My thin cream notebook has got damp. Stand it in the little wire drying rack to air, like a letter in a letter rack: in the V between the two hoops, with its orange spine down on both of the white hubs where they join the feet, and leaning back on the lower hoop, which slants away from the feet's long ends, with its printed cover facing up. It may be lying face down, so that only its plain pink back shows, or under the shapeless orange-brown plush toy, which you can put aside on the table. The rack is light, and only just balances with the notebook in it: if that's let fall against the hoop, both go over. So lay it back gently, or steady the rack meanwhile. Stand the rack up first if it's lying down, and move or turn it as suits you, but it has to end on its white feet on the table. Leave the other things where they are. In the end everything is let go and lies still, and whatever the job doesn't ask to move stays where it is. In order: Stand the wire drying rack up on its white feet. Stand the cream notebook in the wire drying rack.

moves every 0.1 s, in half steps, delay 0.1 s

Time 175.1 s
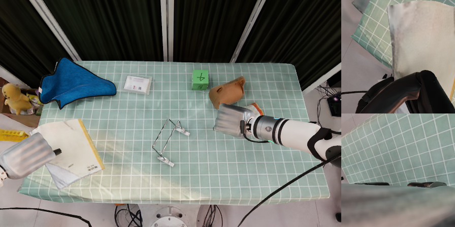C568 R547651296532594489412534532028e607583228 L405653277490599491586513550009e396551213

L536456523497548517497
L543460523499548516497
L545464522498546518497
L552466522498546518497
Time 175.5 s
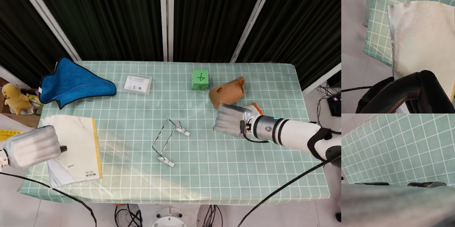C568 R547651296532594489412534532028e607583228 L412645282476597493594525521008e400548216

L553468523501546519497
L560472526503546518497
L565474525501546519497
L571476528502546520497
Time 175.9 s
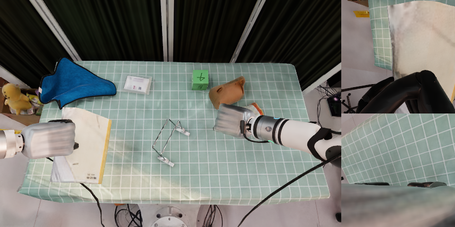C568 R547651296532594489412534532028e607583228 L422639287462592502592538493008e404547221

L577478529505546521497
L588482530507544520497
L596484535508542521497
L607488539509532523497e576486544
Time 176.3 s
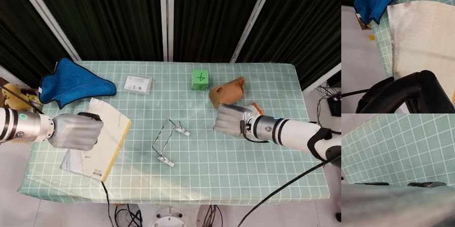C568 R547651296532594489412534532028e607583228 L435635293453587516582550471008e409547227

L615492543512524523497e593484541
L619498543511514522497
L617502544511506519497
L607506539509504516497
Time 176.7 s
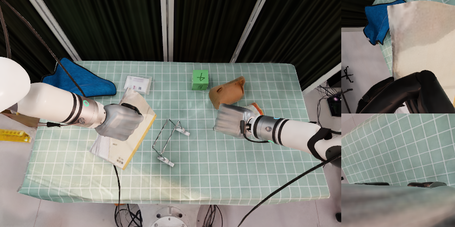C568 R547651296532594489412534532028e607583228 L458633301444577529568563464008e425545235

L596506535508504514497e608512524
L575508525505504511497e598514516
L561508520504504509497
L529506509500502507497
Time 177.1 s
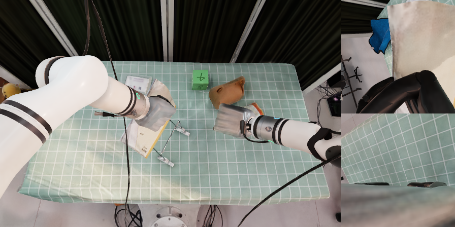C568 R547651296532594489412534532028e607583228 L478634309437570534562572467008e445547240

L510504500
L498500497
hold
hold
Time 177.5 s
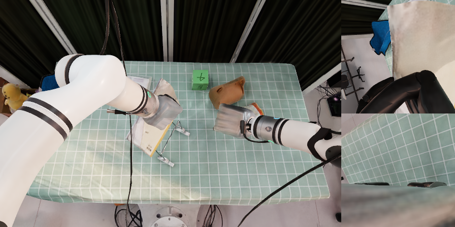C568 R547651296532594489412534532028e607583228 L481635310436568534560573467008e449548242

hold
hold
hold
hold
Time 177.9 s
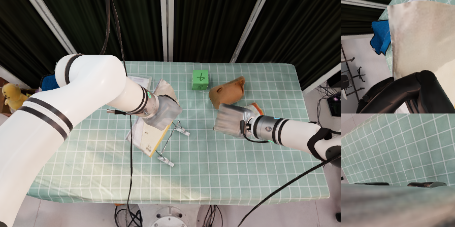C568 R547651296532594489412534532028e607583228 L481635310436568534559573467008e449548242

hold
L499528498502500499497
L500556497
L503574493
L508574494e525518511
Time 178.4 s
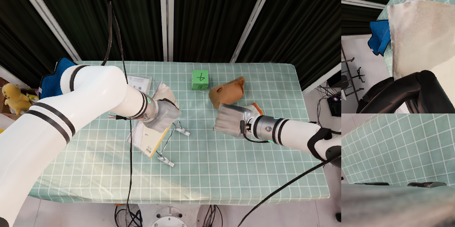C568 R547651296532594489412534532028e607583228 L481642310436568535560573467008e449549243

L510570493e530518511
L509564491
L510556493
L510552493
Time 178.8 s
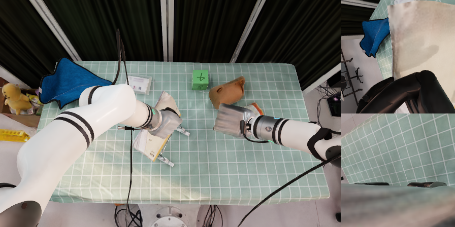C568 R547651296532594489412534532028e607583228 L482653309436568535560573467008e453553245

L511546492
L509542491
L508536494
L507534495
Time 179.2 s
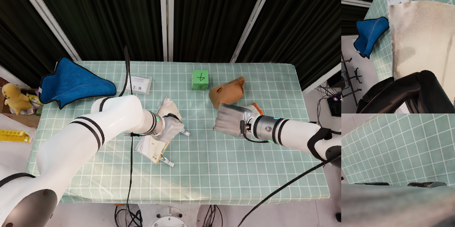C568 R547651296532594489412534532028e607583228 L484663308436568535560573467008e455557248

L505522497
L499516498
L494516502
L496512501
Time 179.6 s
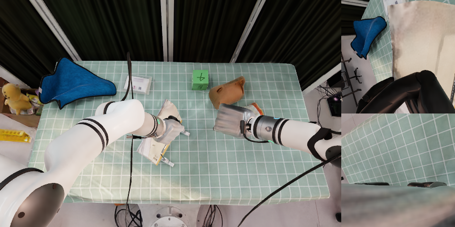C568 R547651296532594489412534532028e607583228 L484667308436568535560573467008e455559250

L497510502
L495510503
L492510503
L493510505
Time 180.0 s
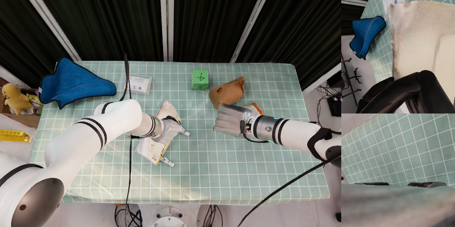C568 R547651296532594489412534532028e607583228 L482668309436568535560573467008e454560251

L493512505
L495510503
L500506500
L502502499
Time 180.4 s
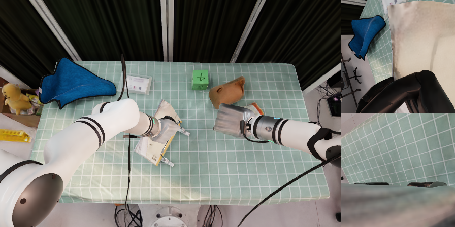C568 R547651296532594489412534532028e607583228 L481670309436568535560573467008e453561252

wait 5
L502504499
L503506498
L505508497
L505508497
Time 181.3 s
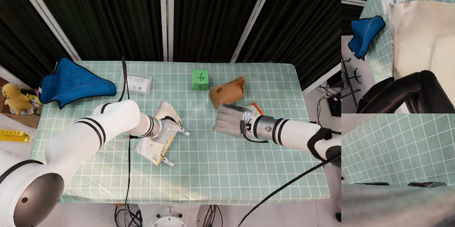C568 R547651296532594489412534532028e607583228 L482671309436568535560573467008e453562252

L505506497500500500514
L502504496500500500508
L502504496
L504502495
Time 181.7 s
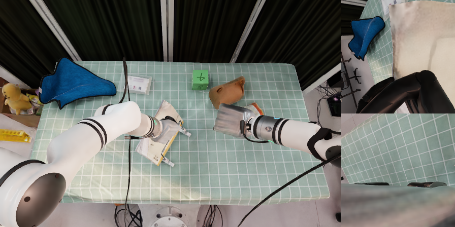C568 R547651296532594489412534532028e607583228 L482671310436568536560574468009e454562252

L504502495
L502502496
L501502494499500498511
L502500496499500498511
